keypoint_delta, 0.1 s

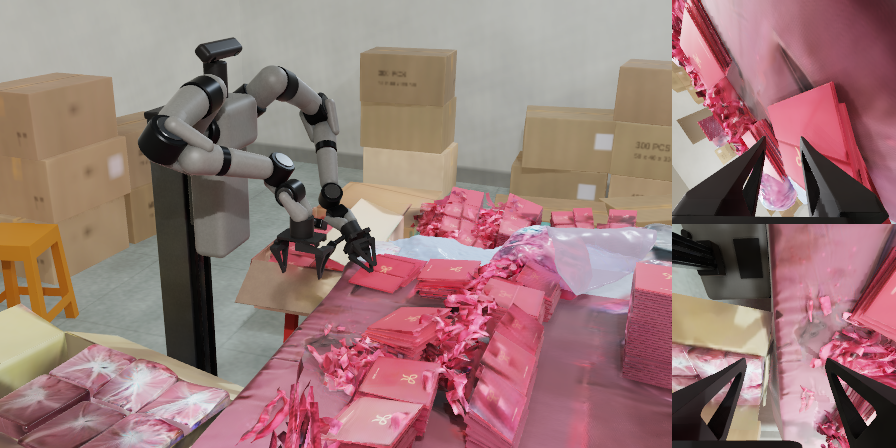R -80 696 1586, -2 100 -2, 93 1 -38, 89. L 98 805 1871, 47 64 -60, -17 74 65, 39. Camera 856, 0 34 94, 100 0 0

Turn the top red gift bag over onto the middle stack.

L499503500499499500497506504
